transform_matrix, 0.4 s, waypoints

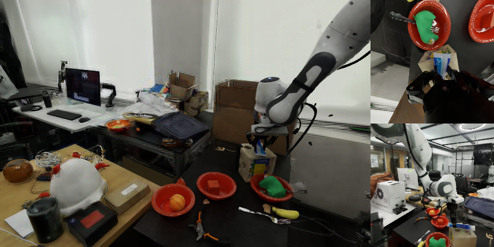R 613 -204 172, 6 -19 -98, 80 59 -7, 36. Camera 273 594 611, 68 -63 -37, -67 -74 1
matrix: -0.591 0.805 0.056 0.613 0.786 0.590 -0.187 -0.204 -0.183 -0.067 -0.981 0.172; gripper: 0.036

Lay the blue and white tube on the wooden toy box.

matrix: -0.593 0.802 0.068 0.617 0.784 0.594 -0.180 -0.208 -0.185 -0.053 -0.981 0.165; gripper: 0.000
